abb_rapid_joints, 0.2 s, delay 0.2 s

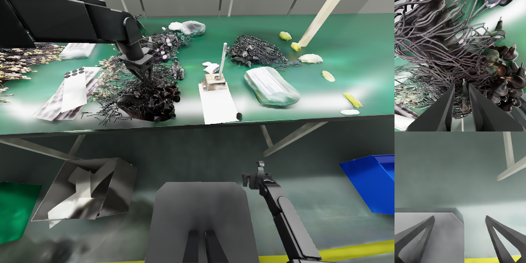R joints 28 10 -5 -93 -10 4 36, 317 -282 -317, 49 0 -87, 0 -100 0, 99. L joints 101 -38 -116 81 106 12 -72, 631 240 62, -1 0 -100, -44 -90 0, 27. Torso joints 160. Base. Camera 217 26 351, 50 0 -86, 0 -100 0
T_ROB_R: MoveAbsJ [27.9,10.1,-4.9,-93.0,-10.4,4.4,36.5], vmax, fine, tool0;
T_ROB_R: g_MoveTo 99.2;
T_ROB_L: MoveAbsJ [100.8,-37.9,-116.2,81.4,106.2,12.5,-72.1], vmax, fine, tool0;
T_ROB_L: g_MoveTo 27.0;
Set_torso [160.0];
Set_base [0.0,0.0,0.0];

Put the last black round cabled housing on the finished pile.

T_ROB_L: MoveAbsJ [102.2,-33.8,-115.9,78.8,106.9,11.9,-75.2], vmax, fine, tool0;
T_ROB_L: g_MoveTo 40.4;
Set_base [0.0,0.0,0.1];
